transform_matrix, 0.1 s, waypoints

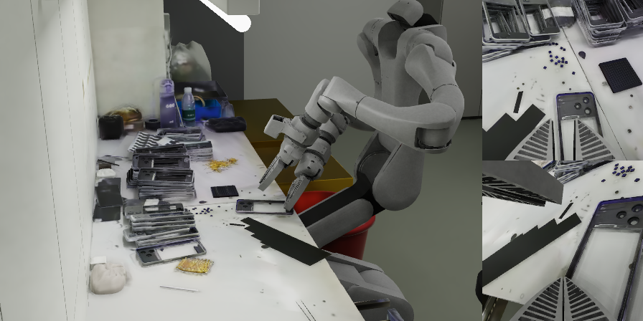R 378 116 23, 58 54 -61, 23 -83 -51, 0. L 456 116 104, 47 -27 -84, -34 -93 12, 25. Camera 852 1772 809, -18 -92 -35, -98 19 0
right matrix: 0.783 0.233 0.577 0.378 -0.150 -0.829 0.539 0.116 0.604 -0.508 -0.614 0.023; gripper: 0.000
left matrix: 0.816 -0.337 0.470 0.456 -0.228 -0.934 -0.274 0.116 0.531 0.116 -0.839 0.104; gripper: 0.025

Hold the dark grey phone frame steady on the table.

right matrix: 0.783 0.231 0.577 0.378 -0.150 -0.830 0.536 0.115 0.603 -0.507 -0.616 0.023
left matrix: 0.809 -0.370 0.457 0.457 -0.276 -0.925 -0.261 0.112 0.520 0.085 -0.850 0.102; gripper: 0.026
